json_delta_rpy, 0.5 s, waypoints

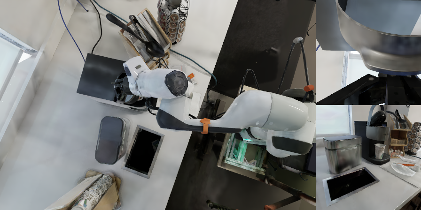R 794 69 443, 69 7 -72, -9 100 0, 0. Camera 579 167 1163, 3 -10 -99, -95 -32 0

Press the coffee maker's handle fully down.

{"arm": {"position": {"x": -104.7, "y": -9.2, "z": -33.1}, "rotation": {"roll": -0.6, "pitch": 5.9, "yaw": -0.1}}}
